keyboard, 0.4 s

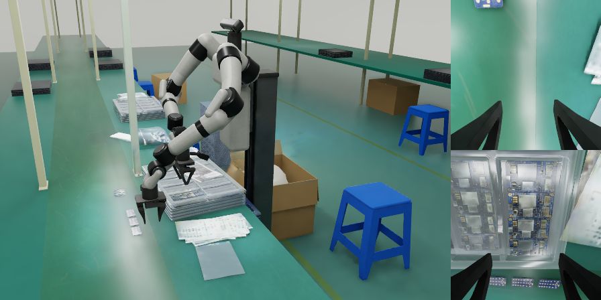R -172 701 1568, 0 100 -1, 43 -1 -90, 64. L -263 747 1319, 0 100 -1, 94 0 33, 49. Base. Camera 853, 0 34 94, 100 0 0

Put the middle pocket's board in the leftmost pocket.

R> d1 f2 w2 x1
